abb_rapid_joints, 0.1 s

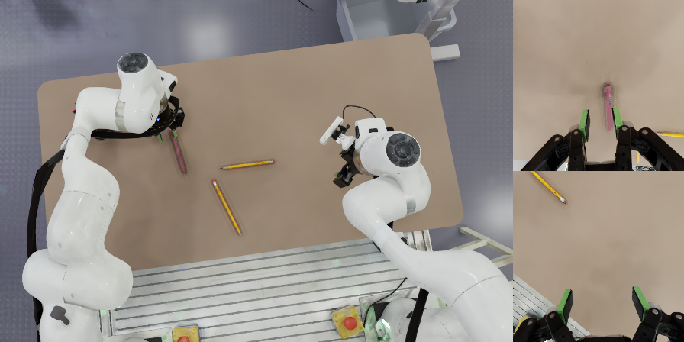R joints 17 -18 -1 -140 6 132 -32, 459 -267 166, 12 13 -98, 71 -71 0, 80. L joints -4 38 -16 -77 5 101 -30, 632 211 52, -26 -3 -96, 21 -98 -3, 32. Camera 253 5 1494, 16 -2 -99, -14 -99 0
T_ROB_R: MoveAbsJ [16.9,-17.9,-1.4,-140.4,6.4,131.8,-31.8], vmax, fine, tool0;
T_ROB_R: g_MoveTo 80.2;
T_ROB_L: MoveAbsJ [-3.7,38.4,-15.7,-77.2,4.6,100.9,-29.6], vmax, fine, tool0;
T_ROB_L: g_MoveTo 31.7;

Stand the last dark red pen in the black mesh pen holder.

T_ROB_R: g_MoveTo 80.9;
T_ROB_L: MoveAbsJ [-3.6,40.9,-16.2,-73.9,3.6,98.4,-28.6], vmax, fine, tool0;
T_ROB_L: g_MoveTo 32.1;
